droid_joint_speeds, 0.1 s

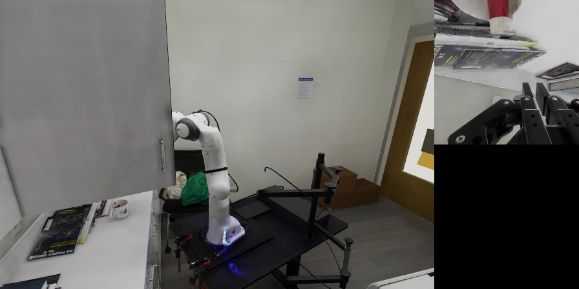R joints -33 10 -24 -129 82 130 -133, 448 -419 199, 79 10 -60, -20 98 -9, 12. Camera 563 863 857, -51 -81 -29, -84 54 0

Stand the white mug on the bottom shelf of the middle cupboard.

[-0.27, 0.59, -0.08, 0.55, -0.04, -0.41, 0.23, 0.66]
